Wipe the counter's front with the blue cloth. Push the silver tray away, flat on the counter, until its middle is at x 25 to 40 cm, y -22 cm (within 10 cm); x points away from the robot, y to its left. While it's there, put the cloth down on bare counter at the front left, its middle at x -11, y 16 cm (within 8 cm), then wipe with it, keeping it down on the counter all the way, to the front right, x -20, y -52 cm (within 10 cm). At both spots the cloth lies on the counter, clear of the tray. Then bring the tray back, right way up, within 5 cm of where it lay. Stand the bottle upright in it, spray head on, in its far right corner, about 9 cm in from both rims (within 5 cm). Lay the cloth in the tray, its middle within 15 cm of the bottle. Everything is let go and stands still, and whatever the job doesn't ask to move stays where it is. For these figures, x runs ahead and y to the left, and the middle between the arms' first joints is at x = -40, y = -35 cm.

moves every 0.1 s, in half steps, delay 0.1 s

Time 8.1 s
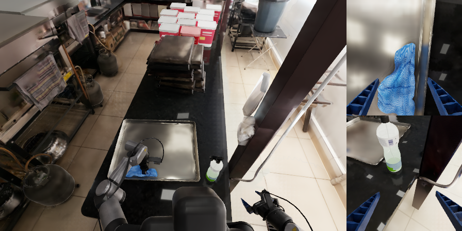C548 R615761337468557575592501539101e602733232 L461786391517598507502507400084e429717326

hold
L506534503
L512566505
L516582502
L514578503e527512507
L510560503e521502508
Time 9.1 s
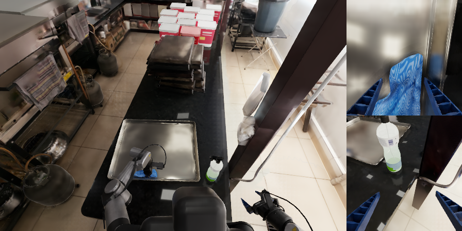C548 R615761337468557575592501539101e602733232 L465806392517598507501506400064e436722327

L500502504500500500460
L500504500500500500460e500492504
L500506498500498500460e496494502
L493480491498500502461
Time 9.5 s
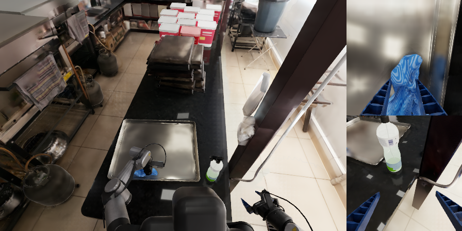C548 R615761337468557575592501539101e602733232 L465805393518598508502508400039e436720327

L489448487498500502462
L483408490500500500463
L481388492502500498468
L478380494504500500468
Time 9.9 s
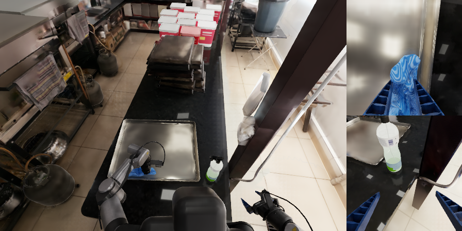C548 R615761337468557575592501539101e602733232 L463796390517598506502505400033e430717327

L480380494504500500468e452426497
L490426499e472444501
L491472505
hold
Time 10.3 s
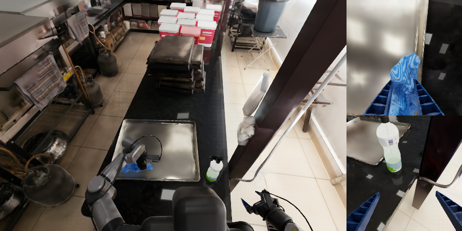C548 R615761337468557575592501539101e602733232 L459775389517598507502507400033e421706326

L504498502
hold
hold
hold
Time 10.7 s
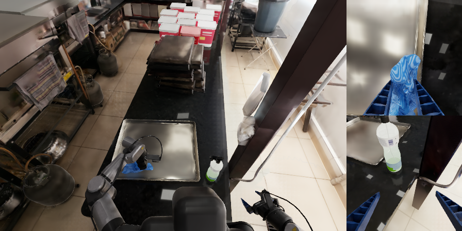C548 R615761337468557575592501539101e602733232 L459775389517598507502507400033e422706326

hold
hold
hold
hold
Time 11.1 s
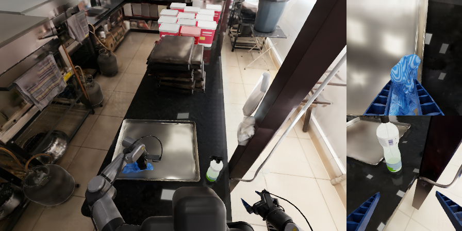C548 R615761337468557575592501539101e602733232 L460775389517598508502507400033e422706326

hold
hold
hold
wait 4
L463502470498502496490
